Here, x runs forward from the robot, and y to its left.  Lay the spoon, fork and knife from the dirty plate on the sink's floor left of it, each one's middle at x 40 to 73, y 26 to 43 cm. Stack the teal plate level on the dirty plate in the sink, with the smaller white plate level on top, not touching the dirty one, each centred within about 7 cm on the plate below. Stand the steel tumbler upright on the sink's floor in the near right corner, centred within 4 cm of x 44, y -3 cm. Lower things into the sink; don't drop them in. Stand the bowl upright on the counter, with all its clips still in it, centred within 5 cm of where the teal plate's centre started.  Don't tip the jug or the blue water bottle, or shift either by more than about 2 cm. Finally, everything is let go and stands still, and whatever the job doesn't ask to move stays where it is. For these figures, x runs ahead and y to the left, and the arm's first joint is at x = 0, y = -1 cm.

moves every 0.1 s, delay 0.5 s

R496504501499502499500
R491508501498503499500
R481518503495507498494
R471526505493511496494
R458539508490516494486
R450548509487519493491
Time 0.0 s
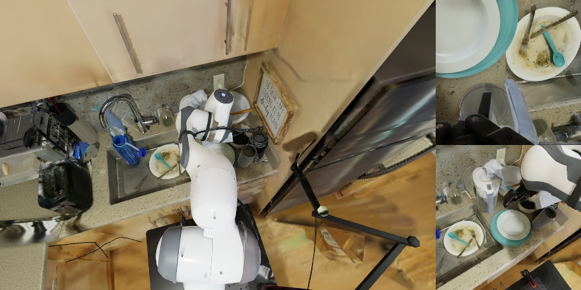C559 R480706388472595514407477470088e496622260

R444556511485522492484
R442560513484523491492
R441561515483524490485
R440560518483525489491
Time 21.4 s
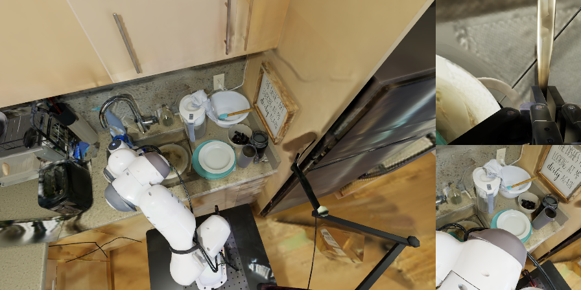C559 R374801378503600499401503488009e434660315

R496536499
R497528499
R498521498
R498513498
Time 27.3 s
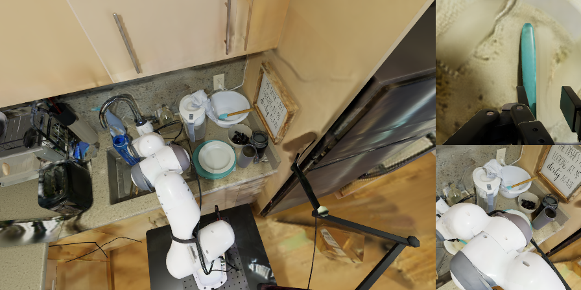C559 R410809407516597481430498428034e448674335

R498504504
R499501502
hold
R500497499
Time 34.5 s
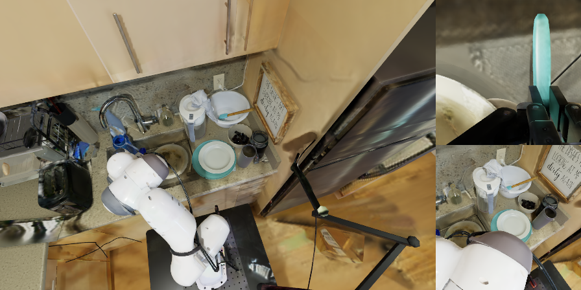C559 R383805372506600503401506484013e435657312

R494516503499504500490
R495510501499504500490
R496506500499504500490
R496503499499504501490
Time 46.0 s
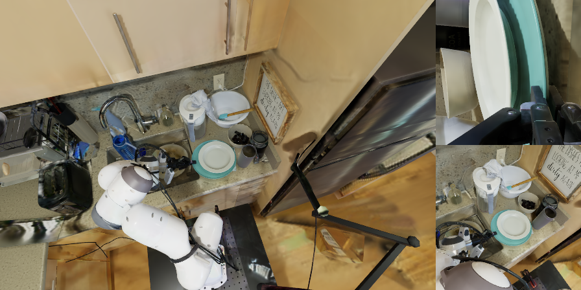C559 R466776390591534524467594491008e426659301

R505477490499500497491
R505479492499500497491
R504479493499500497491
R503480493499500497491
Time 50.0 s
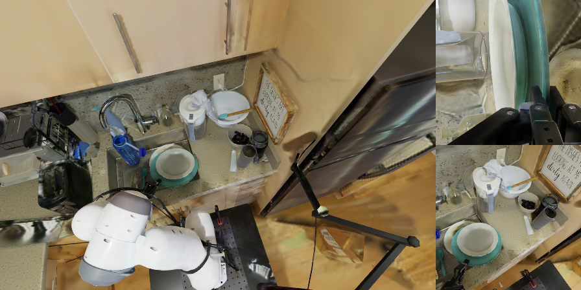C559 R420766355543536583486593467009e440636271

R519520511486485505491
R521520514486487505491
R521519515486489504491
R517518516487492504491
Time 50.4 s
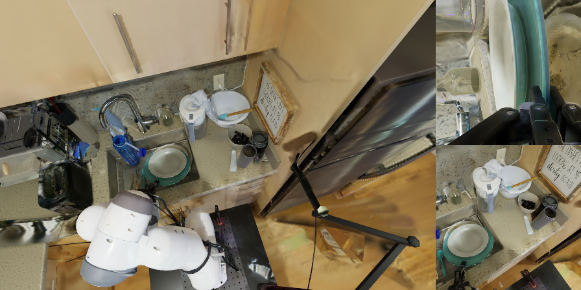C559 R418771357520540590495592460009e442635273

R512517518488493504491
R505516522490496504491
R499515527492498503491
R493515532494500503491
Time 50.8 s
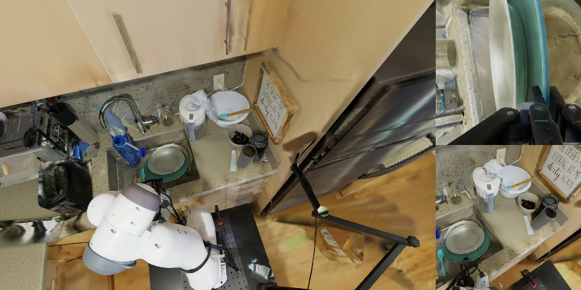C559 R422776363505548587502587452009e443634278

R490516534495502502491
R488518532496503502491
R487521529496503502491
R488523522495503503491
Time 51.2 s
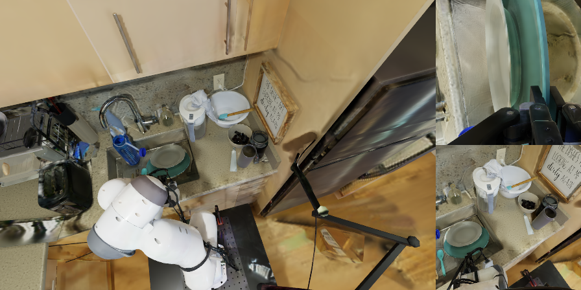C559 R424780372496556583506583445009e443635285

R489525517494503503491
R492526510492503503491
R493525507490503502491
R494524501488503502491
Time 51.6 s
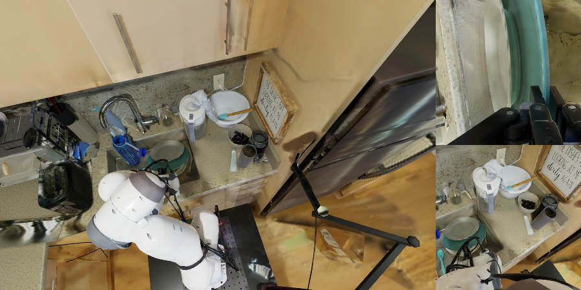C559 R421782383496556583506583444009e439640289

R495524497486503503491
R497524492483504503491
R500527489481504502491
R502529487479504501492
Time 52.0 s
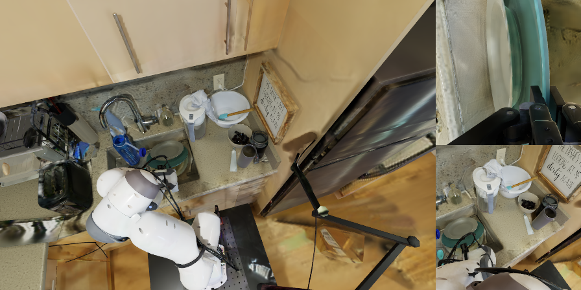C559 R419788386496560580507580440009e435644293

R502531486479504501492
R501532485479504501493
R501532483478503500493
R502535480477503500493
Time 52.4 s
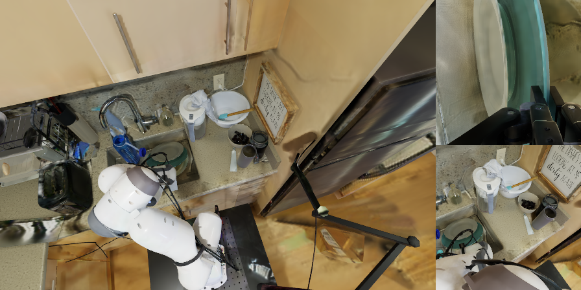C559 R418792385496567574507574433008e434646297

R502537478476503499492
R502538477476503499491
R502538476475503499490
R501537475476503500490
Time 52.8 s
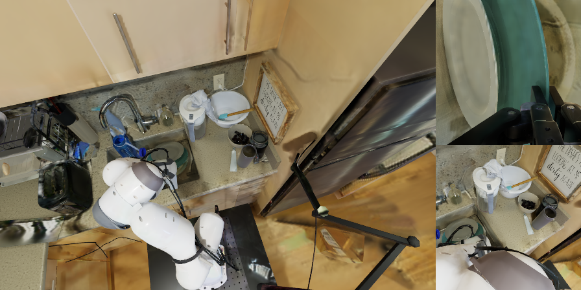C559 R418796384496577563506564423009e435648302

R501536474476503500488
R501534474477503500486
R500531475479503500485
R499526476482503500485
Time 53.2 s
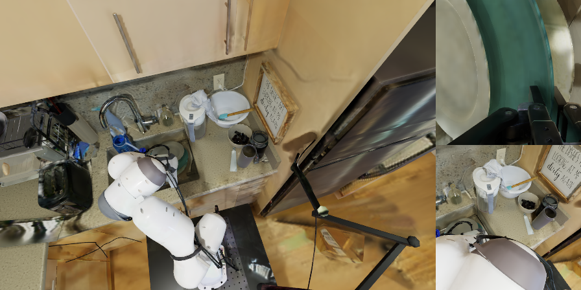C559 R418802382497586551507551414013e436652308

R498523477484503500484
R497518477486503501490
R496515478488503501490
R496513479489503501522
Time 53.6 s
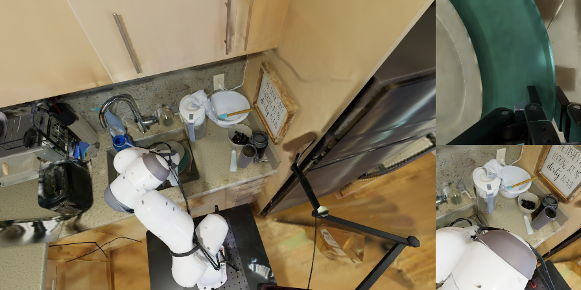C559 R419808381498592539507539408017e436657314

R496511479490503501522
R496511479490503502522
R496510480490503502518
R496507485492503502509
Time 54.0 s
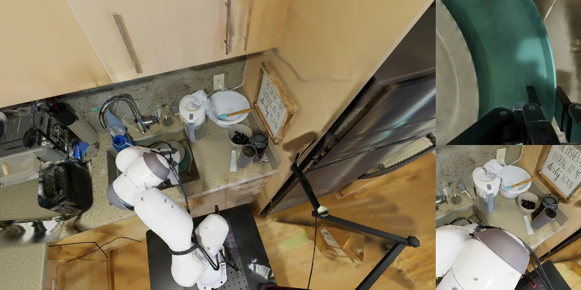C559 R420810380499594534508534406018e435661317

R497503488494503501500
R498501492497502501500
R498500495
R499499497
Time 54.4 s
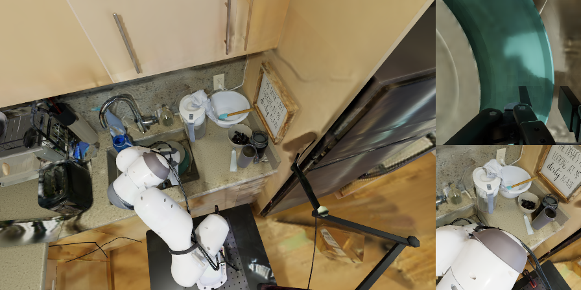C559 R420813378499595530507530405039e435662318

R501499498
R501498499
R501498499
R501498499
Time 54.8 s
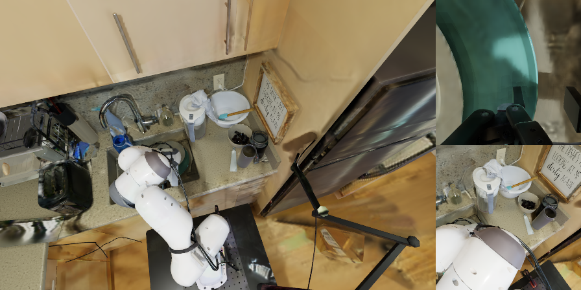C559 R419814375499597526504526403040e435664319

R502498499
R502498499
R501498499
R501498499
R501498500
R500498500
R500498501
R500497501
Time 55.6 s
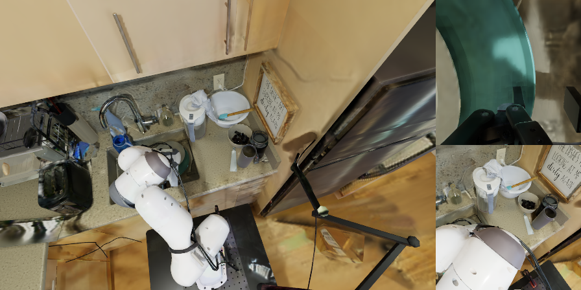C559 R419814375499597525504525403040e435664319

R500498501
hold
hold
hold
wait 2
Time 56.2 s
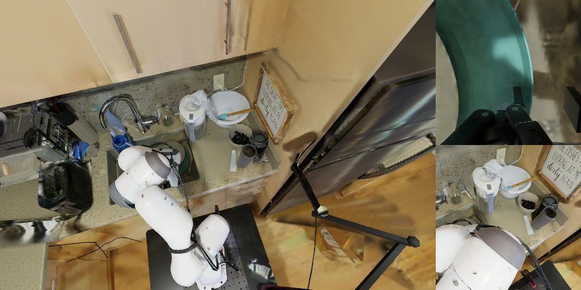C559 R419813374499597525504525403040e435663319

hold
hold
R500495501
R499491502
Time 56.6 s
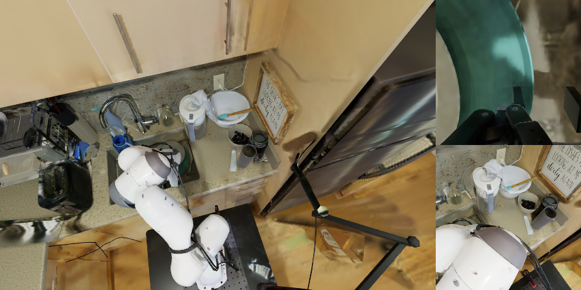C559 R419813375499597526504526403040e435663319

R503480505501501501500
R506472507502503503500
R516461513504508507500
R526453519506513510500
R537451523511521514500
R544452524514526516500
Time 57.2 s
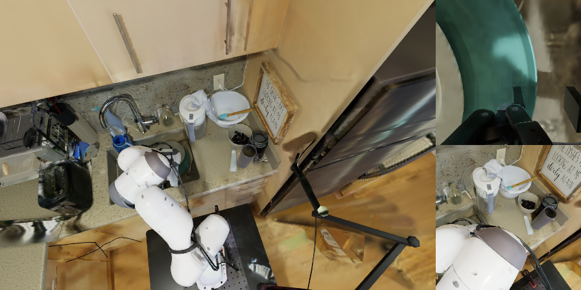C559 R419811376499596527504527404040e437660318

R544458517517532515500
R541463511518536512500
R529472502518539508500
R517480494518541506500
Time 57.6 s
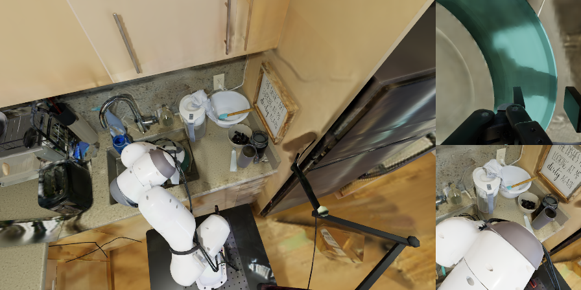C559 R425800383494593535487535407040e448651318

R512483490516541503500
R512483489514540501500
R520475492507536498500
R528467496501532497500
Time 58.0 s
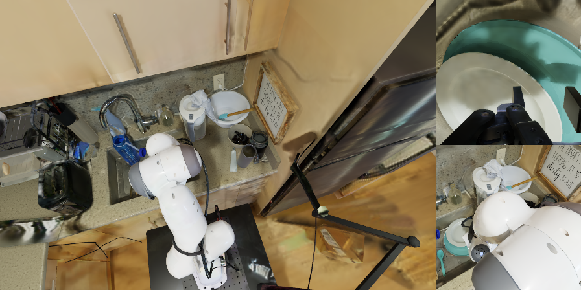C559 R438792389500586551457546423040e462641317

R539454500492525496500
R531461503492515498500
R537453505488512498500
R543448505484511497500
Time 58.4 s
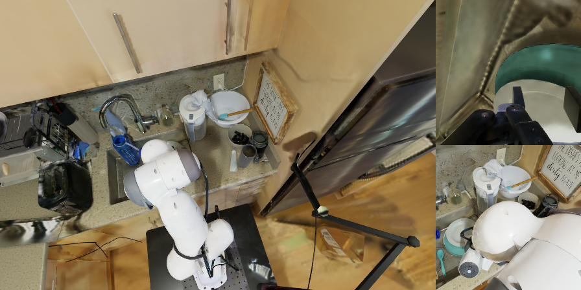C559 R445787386527578557429556458040e463635308

R534456505485508498500
R538447507482508498500
R545441508478509497500
R553432511474510496500
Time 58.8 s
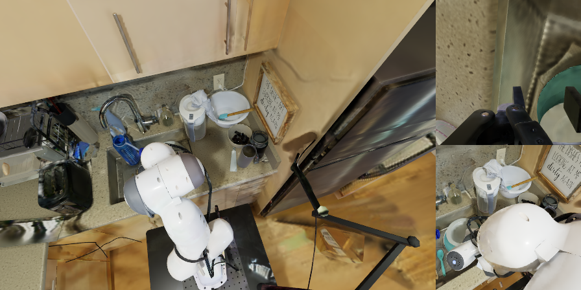C559 R455777386541580544424556467040e467631302

R556426516475510497500
R558426519476510498500
R560434517481506504500
R562442516486504508500
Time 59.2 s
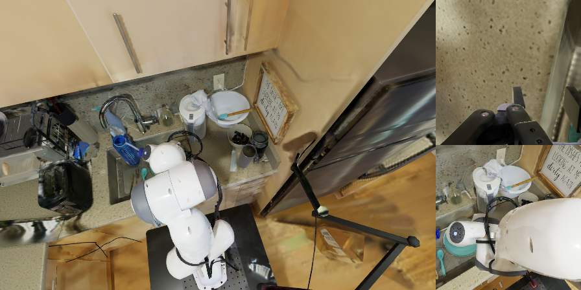C559 R469763384549585520423553464040e475626295

R567452511495499517500
R571457507503496523500
R573463502511493530495
R573468499517492534495
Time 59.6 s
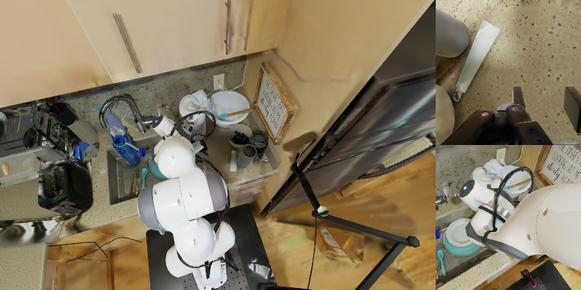C559 R490741384551585488419542458040e482624289

R568477497519492532495
R563482498519492529500
R551489504516494521500
R543493510514495515500
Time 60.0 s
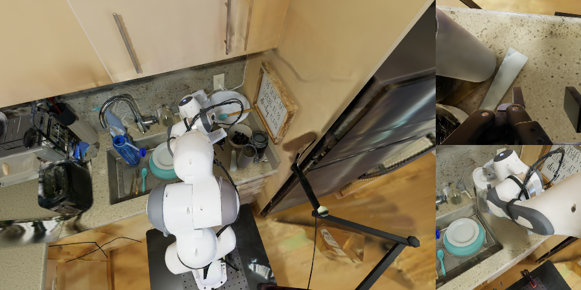C559 R509731384533593484414523455039e489622283

R532496515510497508500
R526497517507499503500
R520496518505500499500
R518495519504501497500
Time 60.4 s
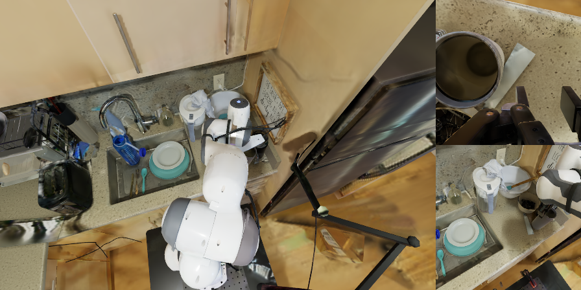C559 R528726379498600500414498450034e498622271

R517495519503502495500
R517494518503502495500
R517494518503502495500
R517494518503502495500
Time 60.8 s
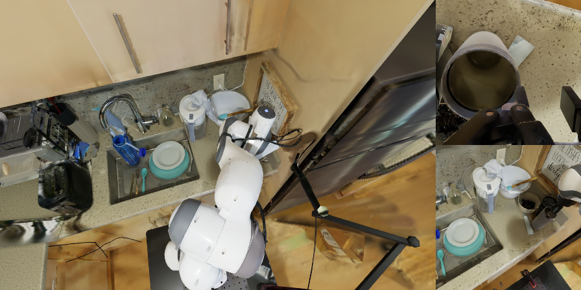C559 R533727378486599506416492446034e500622269

R515495515502502496500
R511496510500502497500
R507498505
R503499502
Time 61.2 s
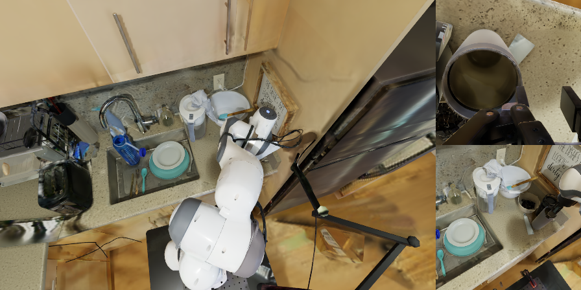C559 R534727379487599507416493446034e500622270

hold
R499500498
R498499497
R498499497
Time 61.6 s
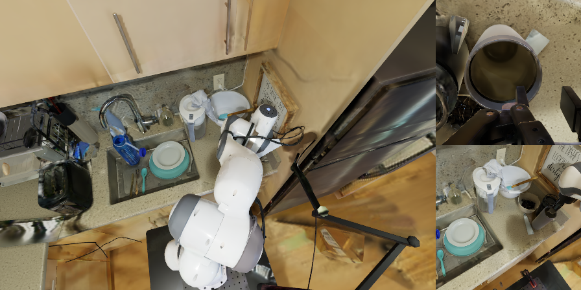C559 R537726383490599509415496447034e500622272

R498499497
R498499497
R498499497
R498499497
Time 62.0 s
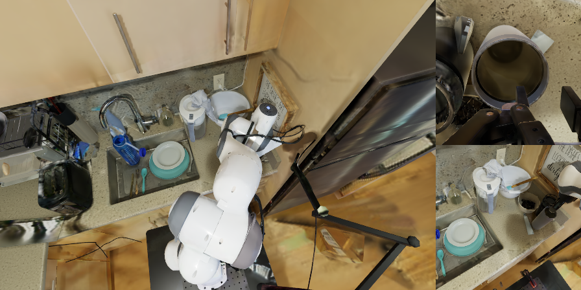C559 R538726383491599508415497447034e499622273

R498499497
R498499498
R499499498
hold
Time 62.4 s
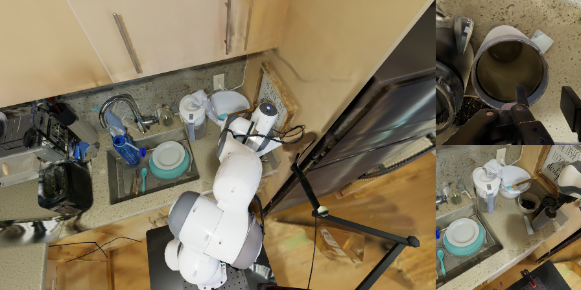C559 R538726383491599508415497448034e499622273

hold
hold
hold
hold
hold
